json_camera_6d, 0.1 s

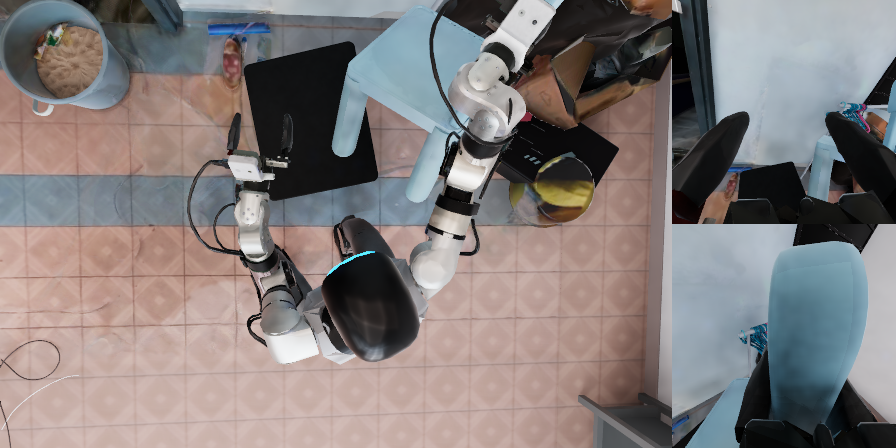R 293 -310 662, 63 -73 27, 77 63 -11, 29. L -134 -184 820, 12 -99 -8, 98 13 -14, 82. Camera 1801, 9 5 -99
{"right": {"position": [0.293, -0.310, 0.662], "rotation": [0.091, -0.273, -0.958, 0.771, 0.627, -0.105], "gripper": 0.029}, "left": {"position": [-0.134, -0.184, 0.820], "rotation": [-0.146, 0.064, -0.987, 0.982, 0.129, -0.137], "gripper": 0.082}}

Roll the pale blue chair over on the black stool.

{"right": {"position": [0.236, -0.319, 0.638], "rotation": [-0.001, -0.278, -0.961, 0.837, 0.526, -0.153], "gripper": 0.018}, "left": {"position": [-0.106, -0.182, 0.803], "rotation": [-0.157, 0.087, -0.984, 0.972, 0.188, -0.138], "gripper": 0.082}}
